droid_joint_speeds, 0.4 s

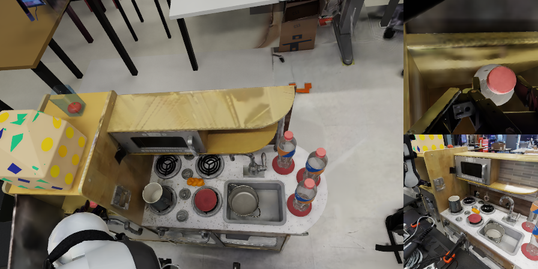R joints -1 47 43 -124 -149 125 147, 525 420 223, 82 28 -50, -25 96 12, 44. Camera 308 -202 1141, 47 22 -85, 11 -97 -19

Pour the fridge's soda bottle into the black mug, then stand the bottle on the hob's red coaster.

[-0.04, 0.02, 0.04, 0.00, 0.01, 0.00, -0.04, 1.00]
